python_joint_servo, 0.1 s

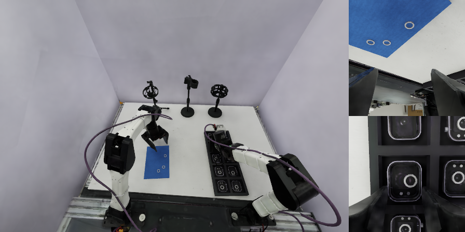R joints 22 92 45 -4 16 17, 357 -193 43, 69 -1 -73, -1 -100 1, 43. L joints -18 121 107 -82 8 -57, 333 143 109, -12 -10 -99, 63 -78 0, 70. Camera -77 43 832, 66 2 -75, 0 -100 -3
right.servo_j([0.390, 1.600, 0.792, -0.066, 0.280, 0.303])
right.gripper.move(0.043)
left.servo_j([-0.316, 2.104, 1.862, -1.422, 0.141, -0.989])
left.gripper.move(0.070)

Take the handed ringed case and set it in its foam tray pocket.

right.servo_j([0.392, 1.622, 0.763, -0.001, 0.285, 0.306])
right.gripper.move(0.000)
left.servo_j([-0.317, 2.109, 1.864, -1.423, 0.138, -0.993])
